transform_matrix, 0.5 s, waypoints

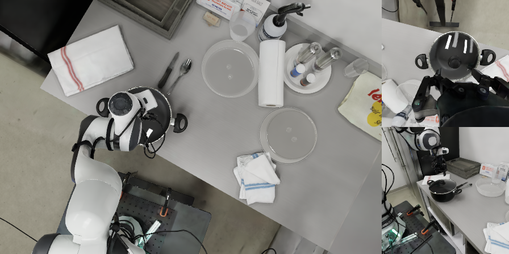R 474 93 219, 3 -1 -100, -5 100 -1, 84. Camera 394 -134 1544, 7 2 -100, 33 -94 1
matrix: -0.999 -0.047 0.026 0.474 -0.047 0.999 -0.011 0.093 -0.026 -0.012 -1.000 0.219; gripper: 0.084

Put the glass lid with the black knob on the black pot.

matrix: -0.997 -0.069 0.037 0.473 -0.069 0.998 0.008 0.099 -0.038 0.005 -0.999 0.252
